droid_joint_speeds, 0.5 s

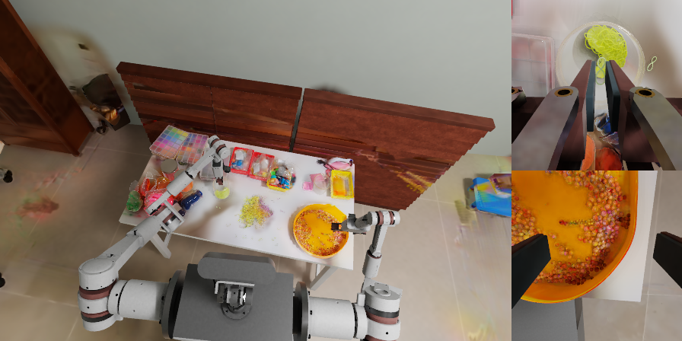R joints 123 -68 -83 -117 28 137 8, 393 -410 137, 23 1 -97, -3 -100 -2, 78. L joints -137 -95 133 -76 -30 112 35, 599 165 115, 0 -1 -100, -99 -14 0, 8. Camera -104 -37 1333, 54 3 -84, 9 -100 3

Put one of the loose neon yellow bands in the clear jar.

[0.00, 0.00, 0.00, 0.00, 0.00, 0.00, 0.00, 0.00, 0.12, 0.00, 0.05, 0.09, 0.08, -0.19, 0.03, 1.00]
